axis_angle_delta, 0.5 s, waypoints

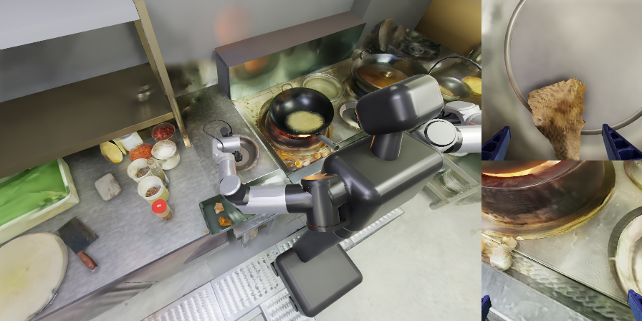R 240 -514 191, 71 40 -57, 49 -87 0, 103. L 495 282 48, 31 -21 -93, -55 -84 0, 71. Camera -113 541 1048, 48 -26 -84, -47 -88 0

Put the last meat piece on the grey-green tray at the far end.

left position: 0.5 -0.5 -3.0; rotation: 0.41 -0.14 -0.90 0.1; gripper: 6.0
